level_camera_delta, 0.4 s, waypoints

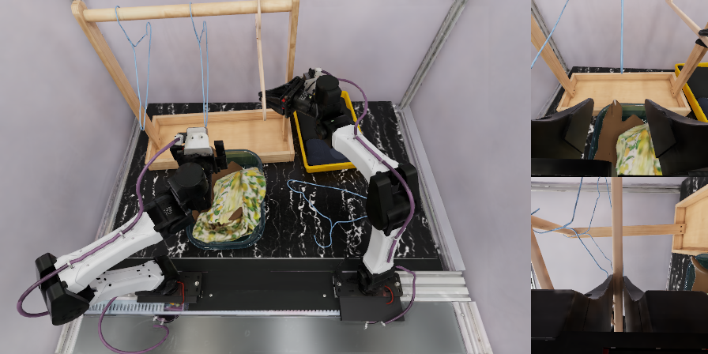R -13 607 628, -82 5 57, 6 100 1, 12. L -173 614 460, -8 1 100, 100 2 8, 70. Camera 966, -1 86 50, 100 2 0

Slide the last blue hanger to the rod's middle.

R500501500499500500546 L500499500500500500501
